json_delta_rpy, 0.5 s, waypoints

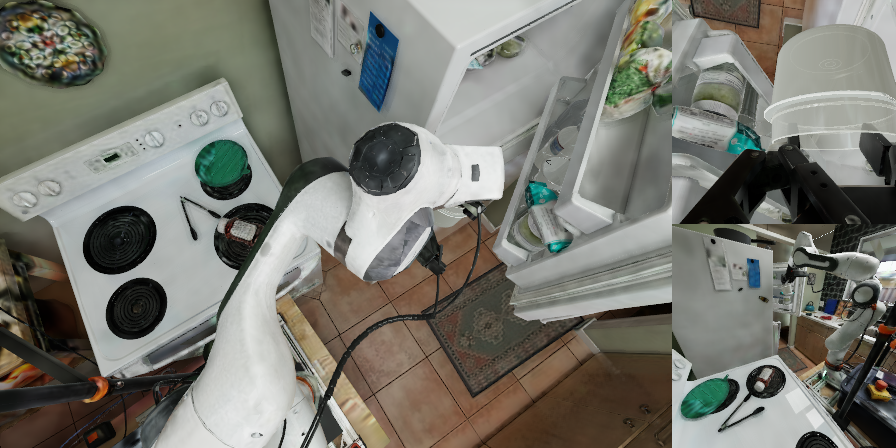R 134 -514 538, -6 -59 -80, 100 3 -9, 51. Camera 50 -181 1073, 28 -20 -94, -59 -81 0

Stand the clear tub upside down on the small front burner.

{"arm": {"position": {"x": 35.2, "y": 48.6, "z": -70.0}, "rotation": {"roll": 9.3, "pitch": -0.6, "yaw": 9.0}, "grip": 1.00}}
